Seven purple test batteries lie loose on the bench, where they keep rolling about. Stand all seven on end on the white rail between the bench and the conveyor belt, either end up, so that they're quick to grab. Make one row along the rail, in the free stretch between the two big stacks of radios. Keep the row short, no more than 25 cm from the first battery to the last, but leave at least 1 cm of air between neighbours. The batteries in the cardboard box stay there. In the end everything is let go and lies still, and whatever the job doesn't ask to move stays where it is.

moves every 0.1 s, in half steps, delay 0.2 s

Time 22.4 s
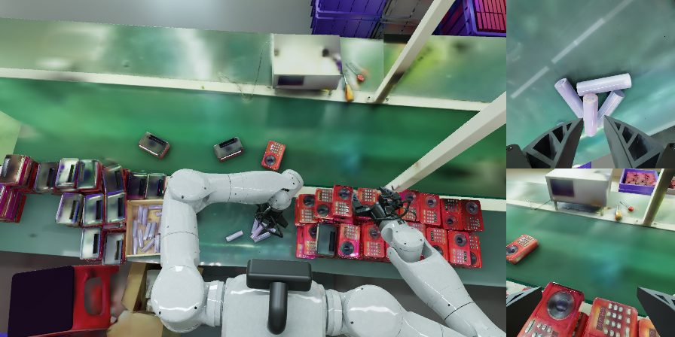C571 R593789330484558580598500520089e628714213 L507829309477594474575500434030e452734314

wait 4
L502500499e513472509
Le517464512
L499496507
hold
hold
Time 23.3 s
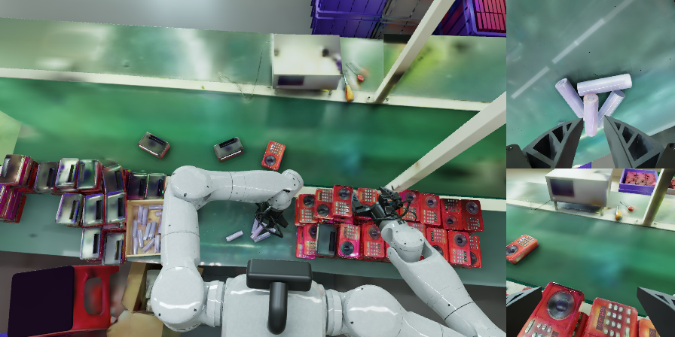C571 R593789330484558580598500520089e628714213 L507829309477594475575500434030e453731315

hold
hold
hold
hold
hold
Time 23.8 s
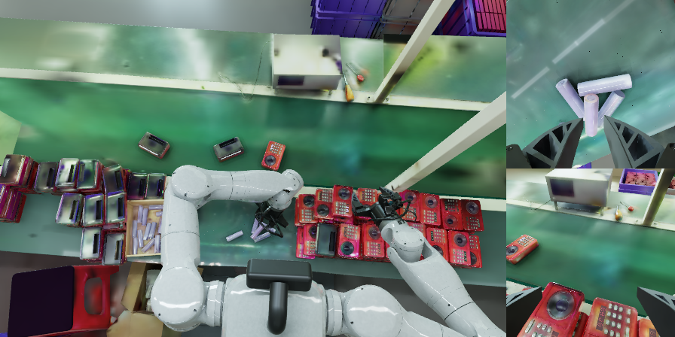C571 R593789330484558580598500520089e628714213 L507829309477594475575500434030e453730315

hold
hold
L499510498500500500494
L496520495500500500494
L490534489e508504498
L487542486e508508498
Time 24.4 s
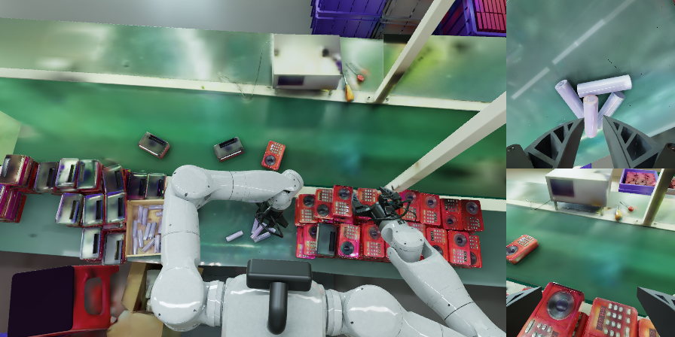C571 R593789330484558580598500520089e628714213 L507829309477594475575500434027e453730315

L486536493
L492532493
L494524492
L495516494
L496508497498500501475
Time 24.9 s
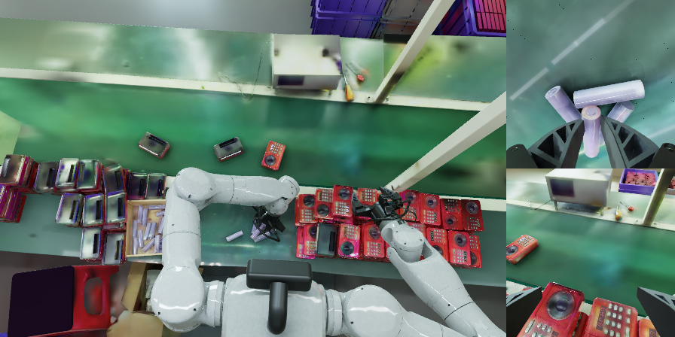C571 R593789330484558580598500520089e628714213 L505838307477594475575500434025e454733314

L497504499498500501475e505494502
L500502500500500500483
L498500501500500500483
L500500500500500500483
L499502498
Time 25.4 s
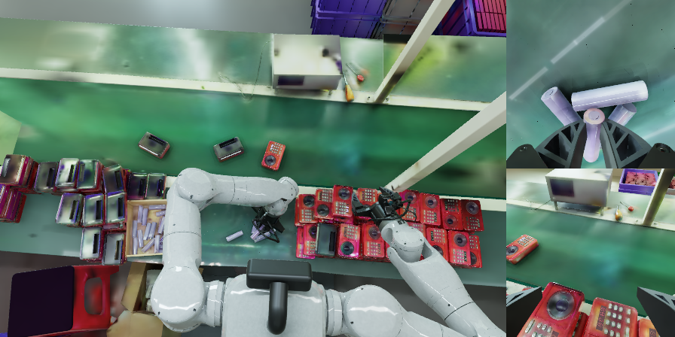C571 R593789330484558580598500520089e628714213 L505839306477594474575500434018e454733314

L500500500
L500500500
hold
L499484503
L500468504
L503444534516498488490
L508428558533496476490
L509436571548494462490
L509456571557494453490
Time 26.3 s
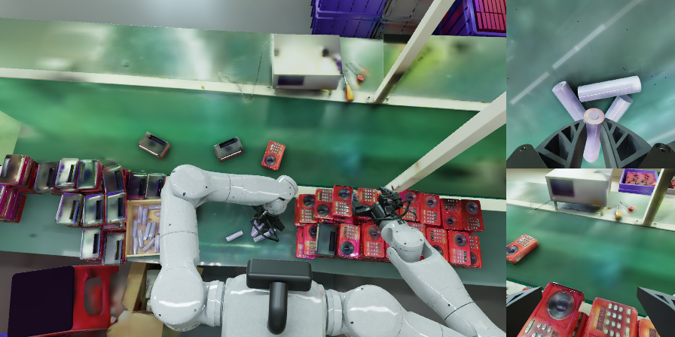C571 R593789330484558580598500520089e628714213 L506832310483597481575501434018e449729314

L504472564557494453490
L503482563556494454490
L501494559556494454490
L498504556556492454490
L496514548556494454490
